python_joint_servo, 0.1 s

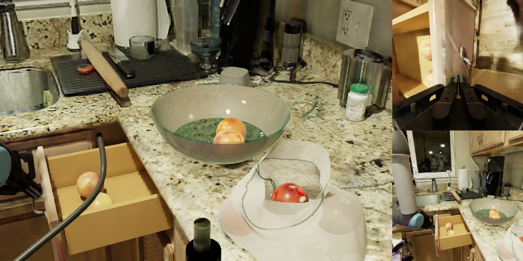R joints -141 -51 140 -201 -118 141, 335 294 -86, 54 -17 -82, -79 24 -57, 1. Camera 80 -570 488, 57 68 -46, 77 -64 0
arm.servo_j([-2.461, -0.885, 2.445, -3.501, -2.063, 2.453])
arm.gripper.move(0.001)

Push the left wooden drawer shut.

arm.servo_j([-2.516, -0.870, 2.420, -3.517, -2.042, 2.396])
arm.gripper.move(0.000)
